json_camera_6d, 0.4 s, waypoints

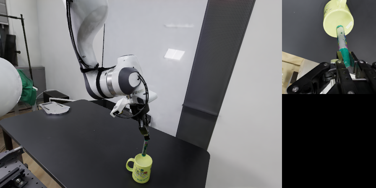R 26 183 605, 22 94 26, 7 -28 96, 17. Camera 573, 13 -95 -29
{"arm": {"position": [0.026, 0.183, 0.605], "rotation": [-0.972, 0.197, 0.127, 0.068, -0.280, 0.958], "gripper": 0.017}}

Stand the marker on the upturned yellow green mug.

{"arm": {"position": [0.025, 0.198, 0.608], "rotation": [-0.971, 0.199, 0.131, 0.072, -0.277, 0.958], "gripper": 0.000}}
